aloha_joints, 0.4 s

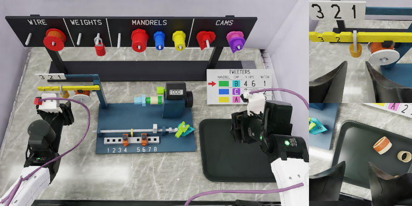R joints -6 61 58 -48 -13 -17, 268 -305 191, 62 17 -76, 27 -96 1, 47. L joints -2 68 24 38 -3 0, 376 299 179, 99 0 -11, 0 -100 0, 37. Camera -24 5 951, 46 -3 -89, -2 -100 3
[-0.040, 1.191, 0.412, 0.669, -0.055, -0.007, 0.43, -0.107, 1.072, 1.008, -0.844, -0.234, -0.292, 0.54]

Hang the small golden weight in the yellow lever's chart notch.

[-0.043, 1.050, 0.352, 0.576, -0.062, -0.010, 0.42, -0.107, 1.072, 1.008, -0.844, -0.234, -0.292, 0.53]
